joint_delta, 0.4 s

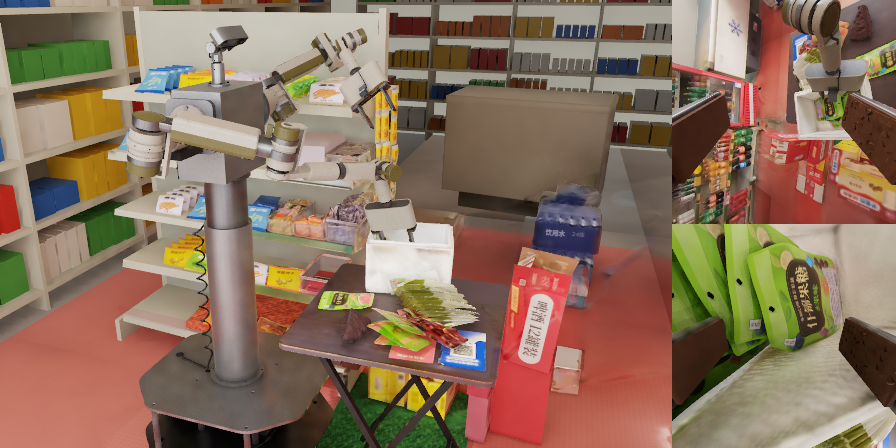R joints -15 110 -35 77 62 -34, 544 150 147, 20 28 -94, 98 -2 21, 84. L joints 145 -28 118 -98 -67 -148, 450 226 556, 61 -40 -68, -76 -7 -64, 83. Camera 990 -1678 909, -32 88 -34, 94 34 0

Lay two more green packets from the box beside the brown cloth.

R494499498497494497501 L503497499504501498501
